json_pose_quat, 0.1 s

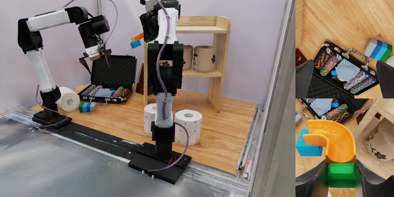R 218 -120 416, 47 83 -31, 88 -41 26, 33. L 131 89 268, 5 -31 -95, -75 62 -24, 85. Camera -668 -616 553, 80 45 -38, 49 -87 0
{"right": {"position": [0.218, -0.120, 0.416], "rotation": [0.223, -0.637, -0.497, -0.545], "gripper": 0.033}, "left": {"position": [0.131, 0.089, 0.268], "rotation": [0.042, 0.410, -0.898, 0.153], "gripper": 0.085}}

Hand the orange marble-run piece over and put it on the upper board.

{"right": {"position": [0.262, -0.156, 0.472], "rotation": [0.212, -0.672, -0.319, -0.634], "gripper": 0.000}, "left": {"position": [0.148, 0.121, 0.224], "rotation": [0.052, 0.576, -0.809, 0.105], "gripper": 0.090}}
